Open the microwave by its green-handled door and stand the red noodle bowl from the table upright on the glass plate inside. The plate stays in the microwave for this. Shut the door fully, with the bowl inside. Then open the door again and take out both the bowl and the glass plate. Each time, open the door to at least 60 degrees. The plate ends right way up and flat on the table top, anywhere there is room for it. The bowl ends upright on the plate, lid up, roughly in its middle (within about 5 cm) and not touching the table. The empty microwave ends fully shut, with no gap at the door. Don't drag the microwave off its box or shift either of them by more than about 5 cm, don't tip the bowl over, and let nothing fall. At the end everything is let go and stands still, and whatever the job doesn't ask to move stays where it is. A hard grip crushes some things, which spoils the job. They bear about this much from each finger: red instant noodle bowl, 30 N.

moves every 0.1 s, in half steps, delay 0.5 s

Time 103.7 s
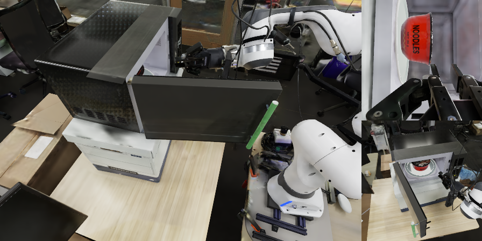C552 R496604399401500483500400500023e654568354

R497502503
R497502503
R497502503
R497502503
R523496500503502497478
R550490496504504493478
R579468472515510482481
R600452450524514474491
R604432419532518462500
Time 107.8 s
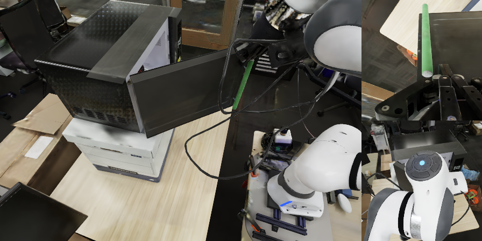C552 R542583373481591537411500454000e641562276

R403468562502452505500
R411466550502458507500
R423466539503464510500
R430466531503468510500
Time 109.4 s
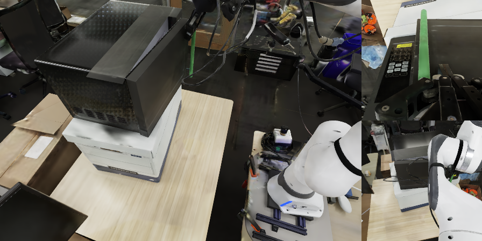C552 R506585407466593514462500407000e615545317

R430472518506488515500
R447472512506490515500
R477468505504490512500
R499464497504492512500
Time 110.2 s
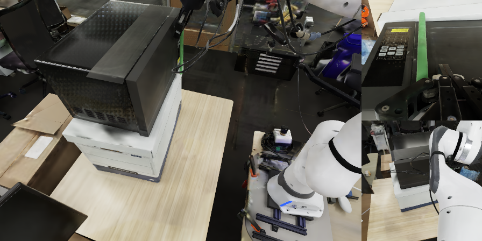C552 R496586411464593511471500404000e607546323

R499482491502494507500
R499482491502494507500
R501484492502496507500
R502490494
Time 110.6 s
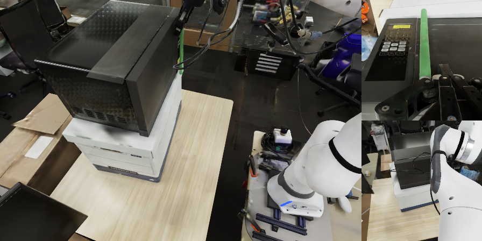C552 R497584411463592511471500404000e608546323

R503498497
R503504497
R501506498
R501506498
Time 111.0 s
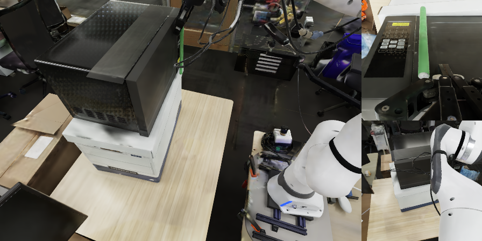C552 R496582410460591511473500404000e608546323

hold
hold
hold
hold
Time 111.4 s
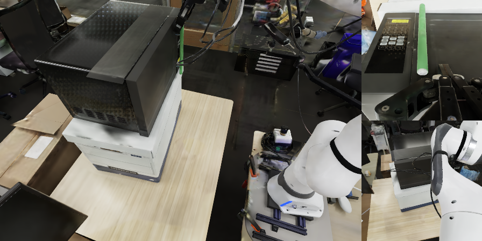C552 R497581410459591511474500404000e609546322

hold
hold
hold
R514484496
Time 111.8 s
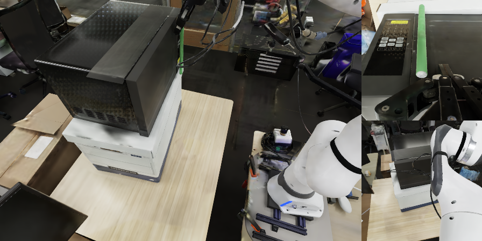C552 R497581410459590511474500404000e610546322

R528468493
R537440496501500498540
R542418500499500497540
R543452521499498496538
R539496541499498496529
R513552542498498493519
R485586533498498493510
R468584521
R464570513
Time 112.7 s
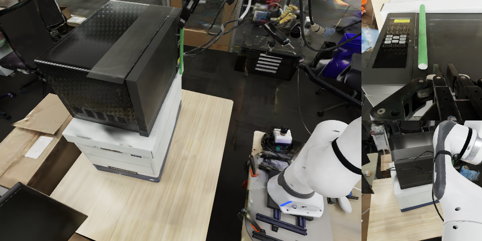C552 R502572410457589512473500404022e612545321

R476540509498500499460
R487516506500500500460
R494502506500500500462
R496498505500500500472
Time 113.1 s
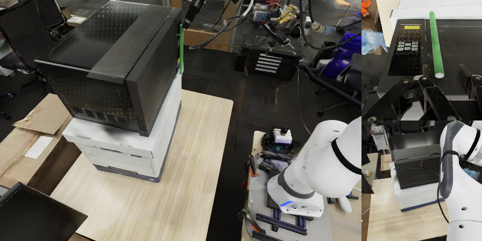C552 R504581415459590512474500404042e612546322

R495498502500500500482
R494500500500500500486
R494500500500500500486
R494500500500500500486
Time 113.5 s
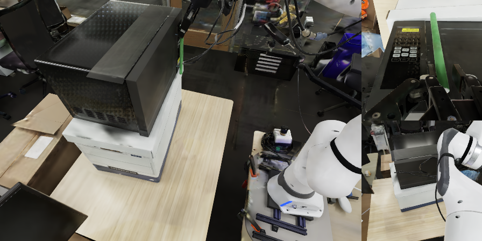C552 R501586416459591511474500404017e610546323

R494498500
R494500500
R494500500
R494498500
R504498495500502500490
R513498492500506500490
R534498482500514500490
R553500474500522500490
R593500450500536500490
R635500428499546497490
R674500395497556497490e652518366
R702500366496560494490e668534338
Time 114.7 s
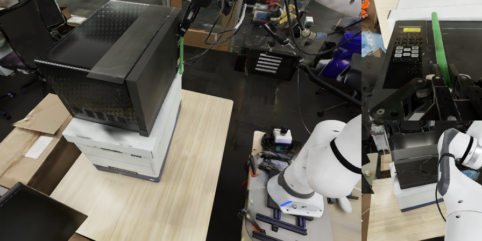C552 R501586416459591512473500404015e611546323

R704498344497564497490
R681498336503564499490
R654498329504564499490
R634498326506564500490
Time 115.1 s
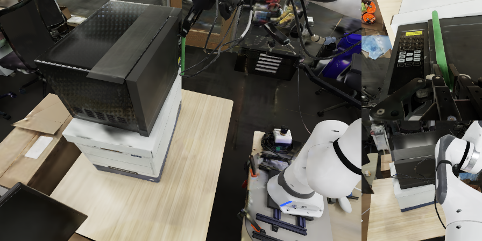C552 R511586412462590520452499412015e622547313

R612498321508564501490
R596496317508564501490
R576496315508564501490
R562496314508564501490
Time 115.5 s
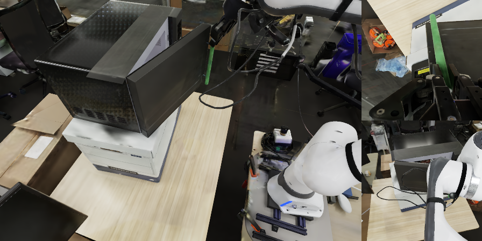C552 R534586394470592527430498429015e637552296

R542496316509564503490
R528496319509562503490
R511496332508560503490
R499496343506560502490
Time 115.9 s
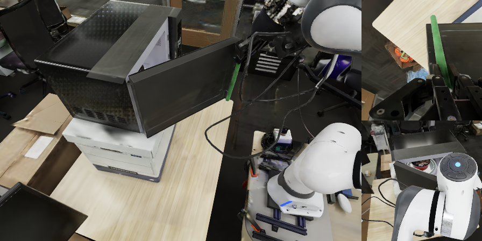C552 R550586369482592534411500454015e648565275

R491496378504550501490
R489496409504542501490e455518459
R493496453502530501490e464506475
R496496482500522500490
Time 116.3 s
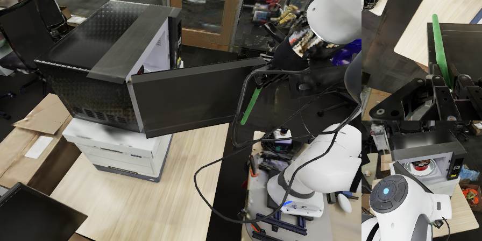C552 R556586341493591540402501482015e651578262

R498496499500516500490
R498496506501514498490
R500496506501514498490
R500496506501514498490
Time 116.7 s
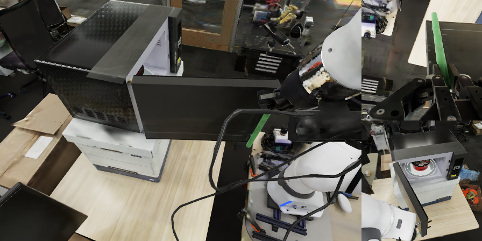C552 R555586323500591542400500501015e649584255

R499496508501512498490
R499496508503510499490
R500496506
R499498504
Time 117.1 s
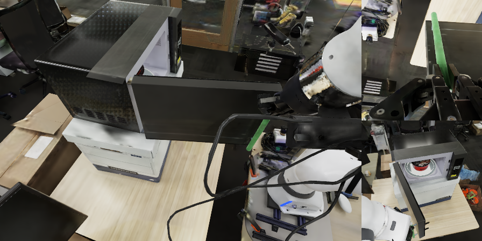C552 R555586322501591542400499503015e647584254

hold
hold
hold
hold
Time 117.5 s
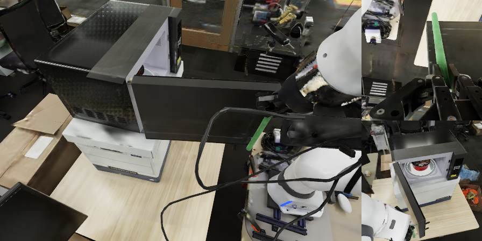C552 R555586323503591542400500508015e645584253

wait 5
R499498502502498501514
R499498502502498501513
R499498504500498500513
R504506499497498497505
R509512499495500496500
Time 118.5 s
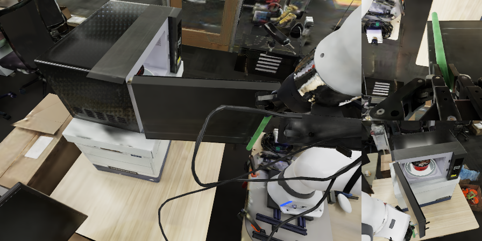C552 R555586323504591542400500509015e645584253

R511512499495500496500
R511512498
R511512498
R510510497
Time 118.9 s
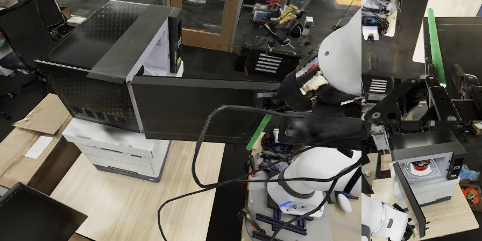C552 R553584323501590544400498507028e645584253

R510506497
R506502496
R504478493
R501456490
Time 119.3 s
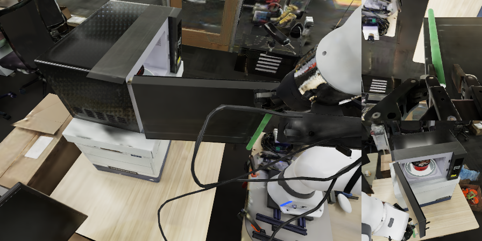C552 R554585324502590544400499507028e645584254

R497416490497500501500
R491382495
R478374522490506503500
R463378546482510504500
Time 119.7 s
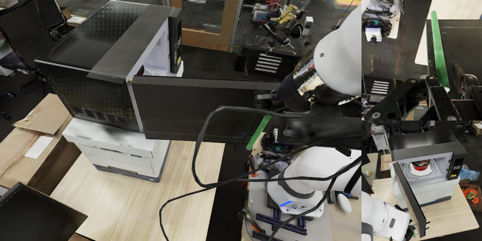C552 R555585323503591542400500508028e645583254

R440408587467516510500
R421434614454520516500
R407476629445522525500
R399506635442522535500
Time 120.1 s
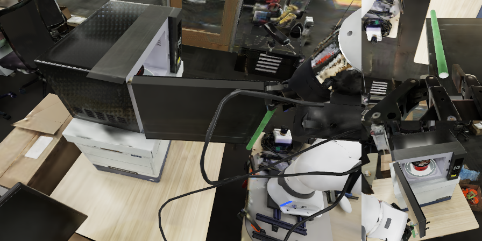C552 R555574321501591541400497507028e642578257

R392534630455516544500
R390552623470512551500
R393566615484510552500
R399572609494508553500
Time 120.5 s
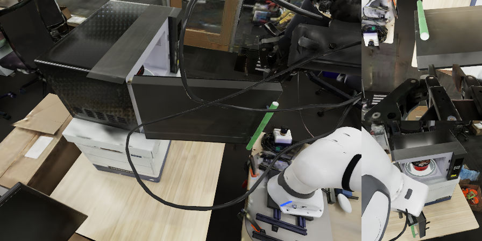C552 R548565336497597524402493516028e632565266

R404574609501506551500e508494513
R405574611506504551500e506490521
R404574613510504550500
R402574614513504549500
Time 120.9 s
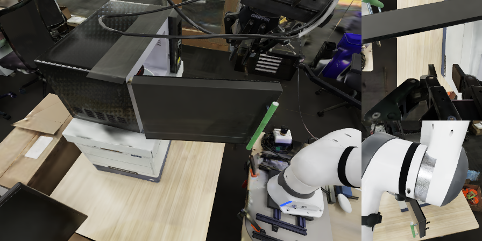C552 R532573357476597503406476525028e625555277

R402576614516506546500
R401576616519506543500
R398576613522508539500
R395576610524508536500
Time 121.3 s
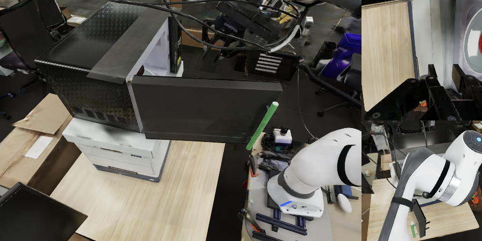C552 R515587376451587505416452527028e623552284

R402570595523508527500
R411562581520508522500
R430542563514508513500
R443520548511506510500
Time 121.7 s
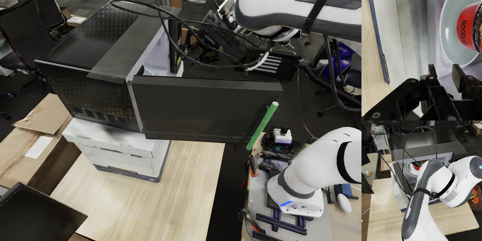C552 R502598391436576511428435524028e620549293

R463496534508506509500
R476480526508504509500
R487474519506504506500
R494472517506504506500
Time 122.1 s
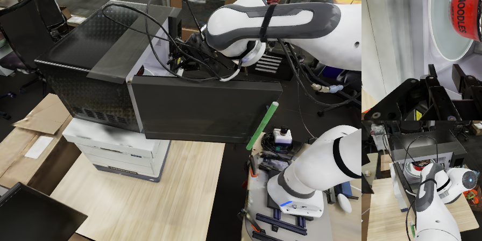C552 R489612402429568519435427520028e613546305

R495474515506504506500
R497476516506504506500
R498480512504504506500
R499488508
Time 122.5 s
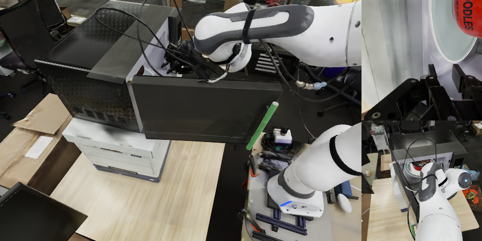C552 R485615404428567519436426520028e609545311

R501494504
hold
hold
hold
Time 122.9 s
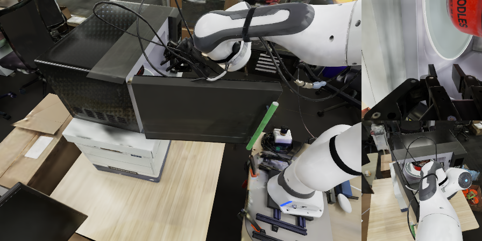C552 R484612406427565522438424519028e609545311

R487512506499500496500
R473524512498500493500
R456538517498500489500
R445548524496502486500
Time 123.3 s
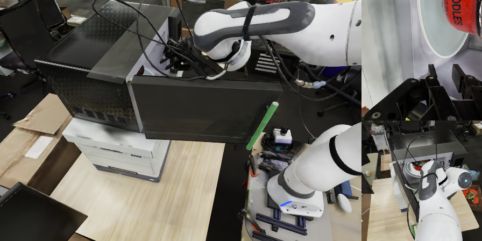C552 R484612406427564523439423519028e608545311

R445550525494502485500
R447546526494502487500
R458536524494502492500
R466530518496502494500
R472524514498500495500
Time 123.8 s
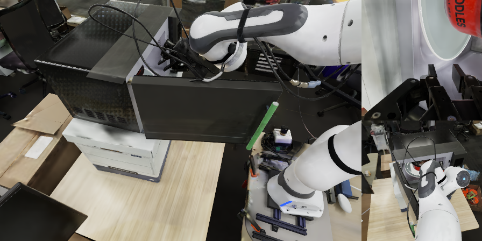C552 R479616407429567522435426518028e605546315

R476522509
R474516502497496497500
R472514495498492499500
R472508490499488502500
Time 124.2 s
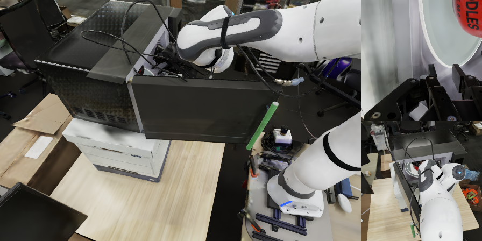C552 R474621409432570520433429519028e600547321

R470506483499484504500
R472498478501478511500
R470490471500474517500
R472480465500470525500
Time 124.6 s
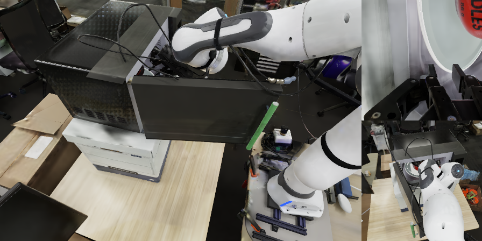C552 R471623410432571519432429518028e597547324

R473474461500468530500
R476468460500466532500
R481468457500464532500
R486468453497464533500
